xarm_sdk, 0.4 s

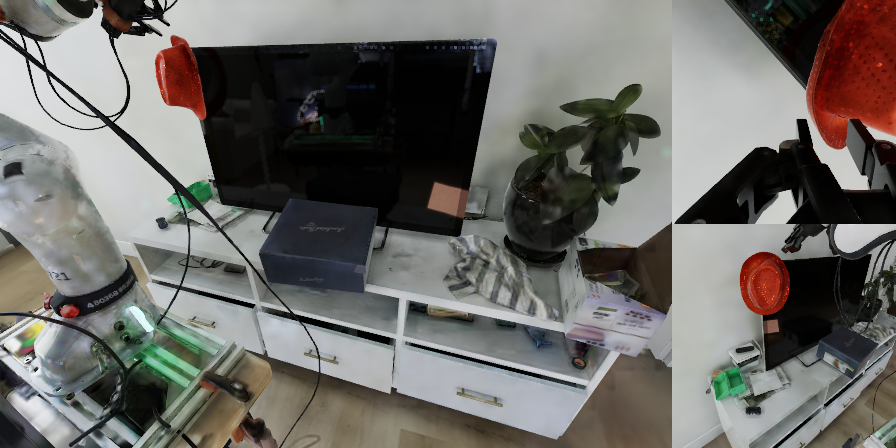R 536 328 881, 84 14 -52, -49 60 -63, 32. Camera -174 -631 906, 71 42 -56, 48 -88 -5
arm.set_servo_cartesian([536.2, 328.4, 880.9, -129.6, 35.0, -106.2])
arm.set_gripper_position(309)

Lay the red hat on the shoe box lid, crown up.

arm.set_servo_cartesian([533.3, 325.9, 878.4, -129.4, 34.7, -106.2])
arm.set_gripper_position(314)
